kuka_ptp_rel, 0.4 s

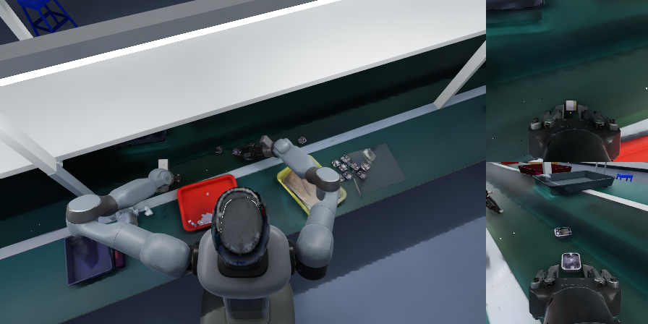R joints 5 69 -62 45 57 0 -38, 666 29 13, 28 77 -58, 94 -34 0, 47. L joints -33 -22 97 -100 -118 19 -31, 510 374 12, 45 2 -89, 4 -100 0, 28. Camera -168 -18 1362, 50 2 -87, 0 -100 -2

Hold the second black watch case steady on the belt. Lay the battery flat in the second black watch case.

R: GRIP(30.3)
L: PTP_REL {A1 -1.51, A2 0.74, A3 -0.36, A4 -1.12, A5 -0.67, A6 1.84, A7 -1.19}
L: GRIP(14.7)
